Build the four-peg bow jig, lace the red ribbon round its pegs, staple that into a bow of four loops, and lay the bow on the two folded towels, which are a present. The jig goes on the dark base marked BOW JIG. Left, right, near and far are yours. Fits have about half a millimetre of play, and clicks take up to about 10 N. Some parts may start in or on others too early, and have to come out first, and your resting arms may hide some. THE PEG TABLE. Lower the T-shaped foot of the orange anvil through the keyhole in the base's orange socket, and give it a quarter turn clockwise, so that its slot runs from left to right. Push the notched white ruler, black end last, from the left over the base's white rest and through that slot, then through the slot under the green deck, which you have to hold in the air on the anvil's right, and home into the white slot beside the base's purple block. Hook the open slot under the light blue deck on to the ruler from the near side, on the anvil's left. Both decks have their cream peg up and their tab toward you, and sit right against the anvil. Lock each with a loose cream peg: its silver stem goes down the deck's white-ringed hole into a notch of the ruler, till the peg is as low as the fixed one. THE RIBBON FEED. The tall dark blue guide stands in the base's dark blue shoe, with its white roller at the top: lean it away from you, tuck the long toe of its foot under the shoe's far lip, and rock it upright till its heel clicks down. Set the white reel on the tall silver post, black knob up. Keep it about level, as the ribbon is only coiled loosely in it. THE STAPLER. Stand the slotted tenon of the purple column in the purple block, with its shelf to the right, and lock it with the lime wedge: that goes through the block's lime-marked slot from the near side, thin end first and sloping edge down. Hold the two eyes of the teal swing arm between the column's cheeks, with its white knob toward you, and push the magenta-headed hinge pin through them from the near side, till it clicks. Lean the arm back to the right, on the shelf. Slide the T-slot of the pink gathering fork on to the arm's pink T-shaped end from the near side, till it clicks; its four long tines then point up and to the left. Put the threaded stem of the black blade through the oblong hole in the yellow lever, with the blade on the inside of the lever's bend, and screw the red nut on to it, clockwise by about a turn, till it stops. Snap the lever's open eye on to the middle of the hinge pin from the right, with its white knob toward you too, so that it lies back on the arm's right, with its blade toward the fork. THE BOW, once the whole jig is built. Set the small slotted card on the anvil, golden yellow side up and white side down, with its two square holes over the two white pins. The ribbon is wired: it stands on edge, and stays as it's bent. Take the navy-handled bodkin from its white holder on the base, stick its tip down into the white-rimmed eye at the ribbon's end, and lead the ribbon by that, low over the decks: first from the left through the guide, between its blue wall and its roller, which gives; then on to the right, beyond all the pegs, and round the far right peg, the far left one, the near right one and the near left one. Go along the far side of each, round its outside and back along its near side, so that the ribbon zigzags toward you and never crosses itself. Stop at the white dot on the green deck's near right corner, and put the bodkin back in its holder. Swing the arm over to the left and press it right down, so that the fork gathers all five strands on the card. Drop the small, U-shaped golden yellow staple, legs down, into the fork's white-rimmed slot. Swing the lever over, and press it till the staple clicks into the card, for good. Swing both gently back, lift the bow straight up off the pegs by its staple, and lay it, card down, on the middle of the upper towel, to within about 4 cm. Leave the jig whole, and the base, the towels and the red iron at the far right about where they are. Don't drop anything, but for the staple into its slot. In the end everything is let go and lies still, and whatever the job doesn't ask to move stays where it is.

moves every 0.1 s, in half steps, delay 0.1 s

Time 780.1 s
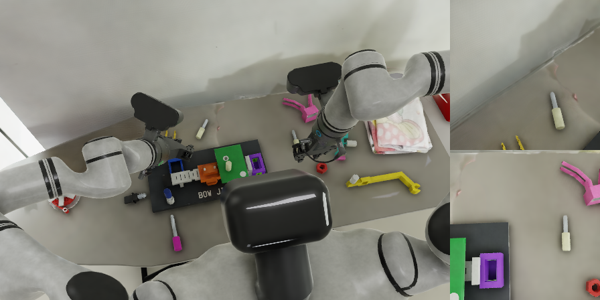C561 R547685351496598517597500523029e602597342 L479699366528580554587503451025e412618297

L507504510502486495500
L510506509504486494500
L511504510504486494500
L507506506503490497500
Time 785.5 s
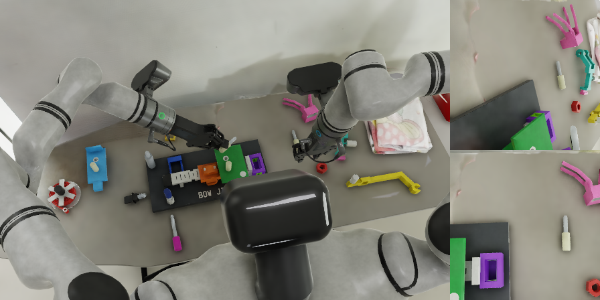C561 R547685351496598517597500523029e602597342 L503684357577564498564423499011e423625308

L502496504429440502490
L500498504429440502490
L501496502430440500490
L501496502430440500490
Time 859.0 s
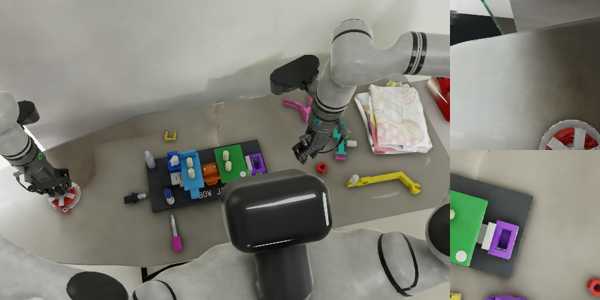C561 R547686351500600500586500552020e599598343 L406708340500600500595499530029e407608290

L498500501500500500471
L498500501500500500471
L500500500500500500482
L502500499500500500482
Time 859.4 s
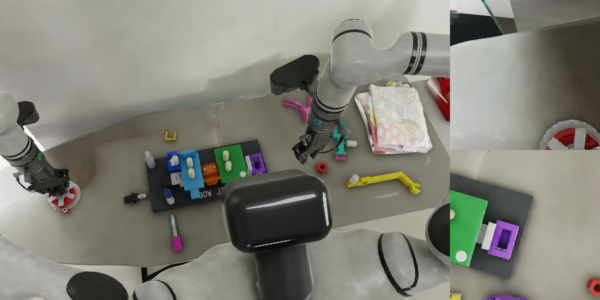C561 R547686351500600500586500552020e599598343 L406708340500600500595499530018e407608290

L502500499500500500482
hold
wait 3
L500474500
L503446501
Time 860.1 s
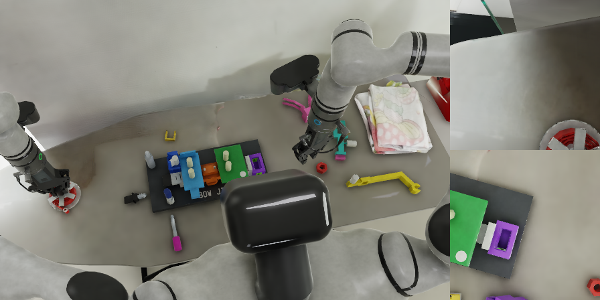C561 R547686351500600500586500552020e599598343 L406708340501600500595499530018e407608290

L532432519501488502490
L563434529500478500490
L573450534502482499490
L565462529503482501490
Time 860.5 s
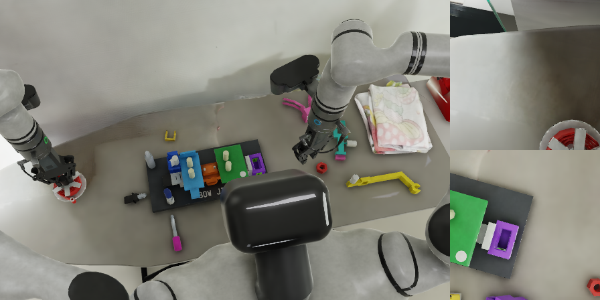C561 R547686351500600500586500552020e599598343 L414696343500600500591500541018e409602292

L561470524500484500490
L561474526500484500490
L566476526500482500490
L567476523500484500490
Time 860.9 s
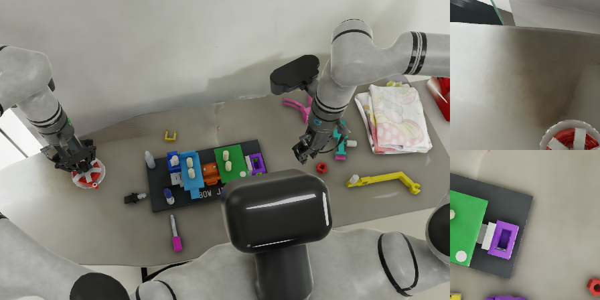C561 R547686351500600500586500552020e599598343 L426690348500600500584500554018e413599298

L567478523500484500490
L568480525500484500490
L568480525499484498490
L565484524499484498490
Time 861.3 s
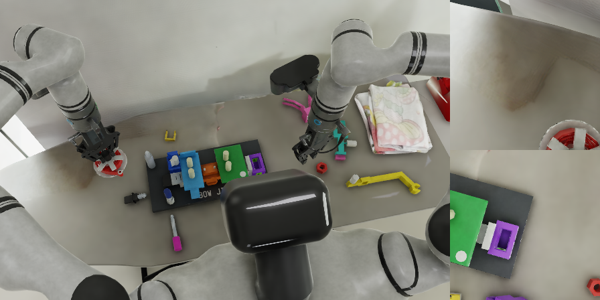C561 R547686351500600500586500552020e599598343 L439686352500600500575500566018e419597304

L559488520500484500490
L553490516500488500490
L543490514500492500490
L528494510500494500490
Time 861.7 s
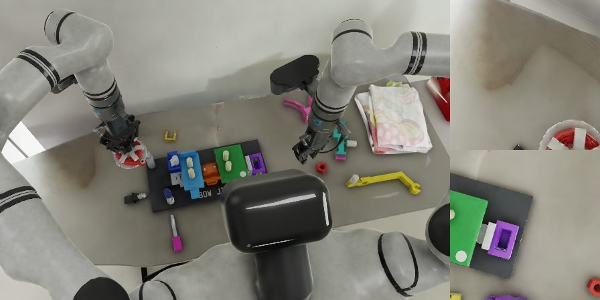C561 R547686351500600500586500552020e599598343 L450684356500600500567500574018e425597310

L521502508500496500490
L518508505500496500490
L518510505500496500490
L516508506
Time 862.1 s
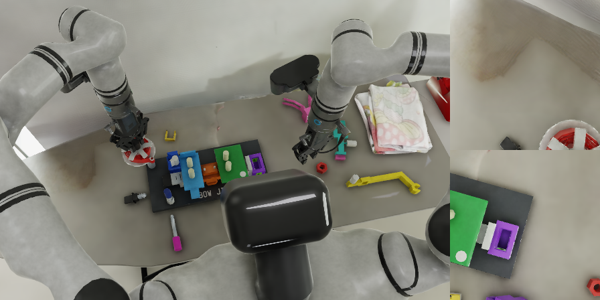C561 R547686351500600500586500552020e599598343 L454684357500600500564500577018e428597312

L514508507500496500490
L514508507
L513508505500498500490
L511504506
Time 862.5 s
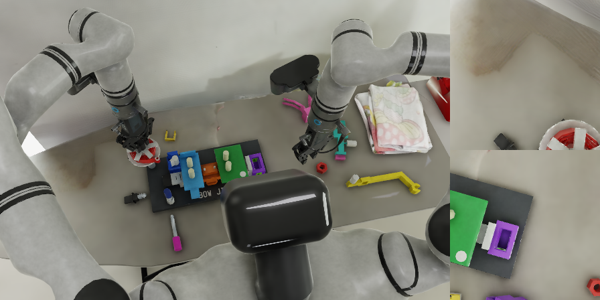C561 R547686351500600500586500552020e599598343 L456686358500600499562500578018e430598314

L506500504
hold
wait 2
L501500502503500501490
L501500502503500503490
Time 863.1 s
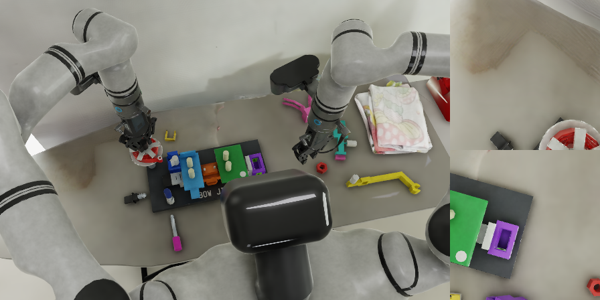C561 R547686351500600500586500552020e599598343 L457687359500600500562500579018e431599315

L499504503
L499510503
L500516500
L501518497
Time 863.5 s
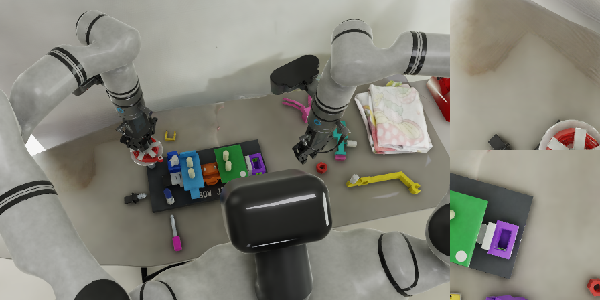C561 R547686351500600500586500552020e599598343 L457688359499600501562500579018e431599315

L501512497
L500512500
L500516500
L500518500
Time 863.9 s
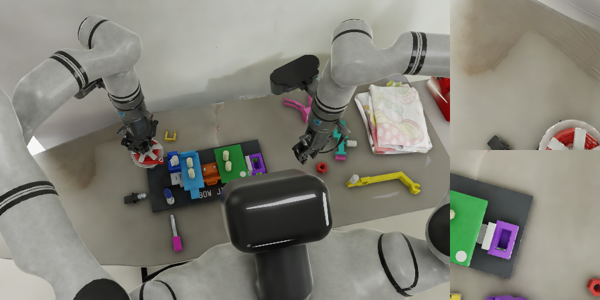C561 R547686351500600500586500552020e599598343 L457690359499600501562500579018e430600315

L500516500
L500510500
L500506500
hold
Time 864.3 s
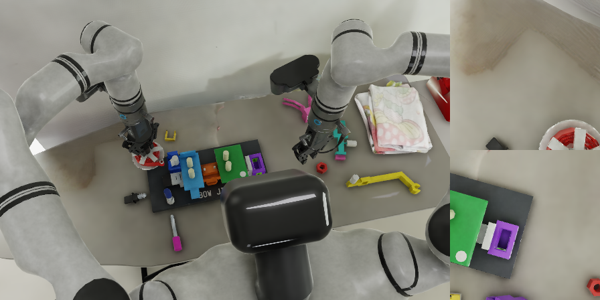C561 R547686351500600500586500552020e599598343 L457692359499600501562500579018e430601315

hold
R501504493502484506540 L500502500503500501514
R503508488505470511540 L500502500503500501510
R505510487505472511531 L500490500500498500508
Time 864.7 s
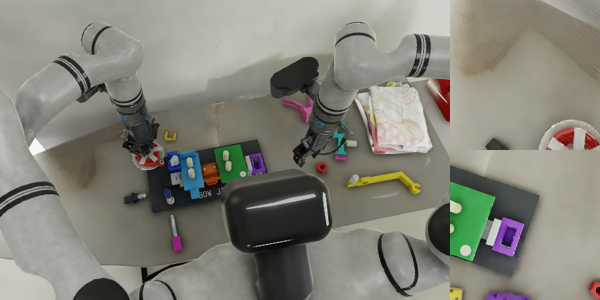C561 R547686350498600501583501556032e600598343 L458693359499600501562500579019e430601315

R505508491504478509511 L499476498
R503506492503478507500 L502468499
R503504497502486506500 L503474501
R502504495502486506500 L503474501
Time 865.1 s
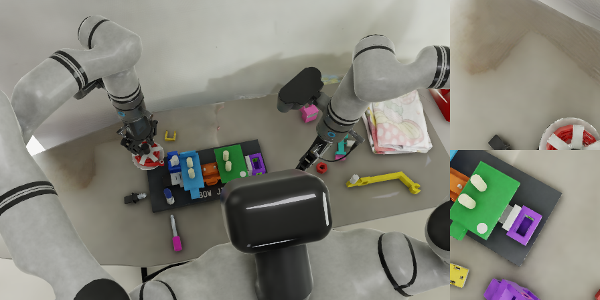C561 R548688348491600502569505572061e608599340 L457689359499600501561500579027e430599315

R501506493503480507500 L502472499
R502506490503480507500 L503468501
R502504495502486506500 L503476501
R503506492504478509500 L503486501
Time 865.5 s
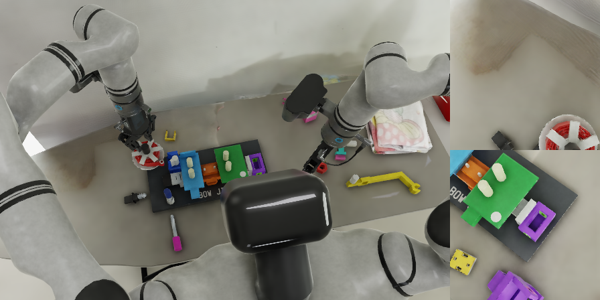C561 R548689346486599503559506581061e612601337 L457684359499600501561500579027e431597314

R503510488506468513500 L502496499
R506512484504466514500
R505510487504468514500
R505506491503482507500
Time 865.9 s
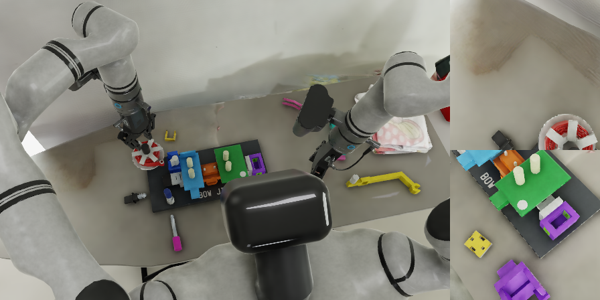C561 R548690344476597502537507593061e619602332 L457683359499600501561500579027e431596314

R504506489502484506500
R500506491504476509500
R504508489501480508500
R504508489501482508500
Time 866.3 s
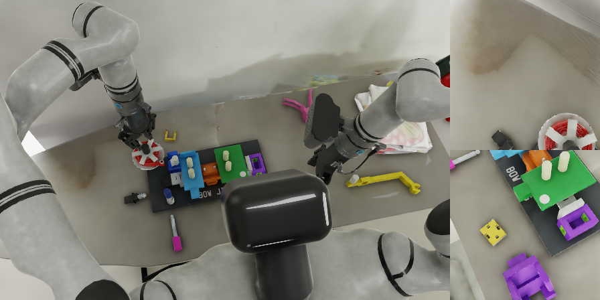C561 R549692342472596501523506597061e623604328 L457683359499600501561500579027e431596314

R500506491503480507500
R502506490503482507500
R501504493501486506500
R503504492501486506500
